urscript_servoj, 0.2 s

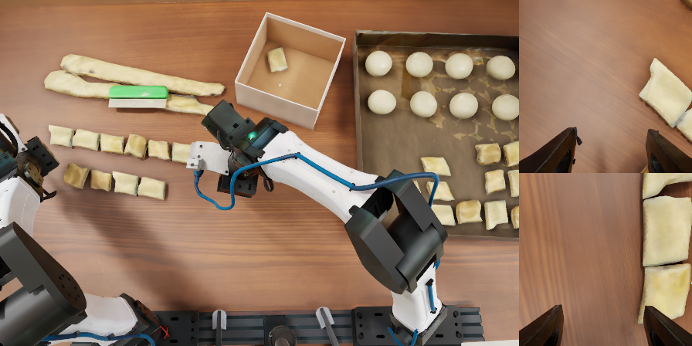R joints 46 117 86 -44 -9 -35, 293 83 64, 5 28 -96, 99 -15 0, 53. L joints 36 96 51 -7 0 0, 336 491 81, 50 36 -78, 58 -81 0, 45. Camera 38 27 919, 29 0 -96, -2 -100 -1
servoj([0.7969, 2.0496, 1.5027, -0.7725, -0.1603, -0.6173]) # right
rq_move(111) # right
servoj([0.6238, 1.6753, 0.8939, -0.1147, -0.0060, 0.0076]) # left
rq_move(134) # left

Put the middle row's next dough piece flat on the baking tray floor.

servoj([0.8720, 2.1435, 1.6586, -0.7660, -0.1502, -0.4951]) # right
rq_move(108) # right
rq_move(133) # left
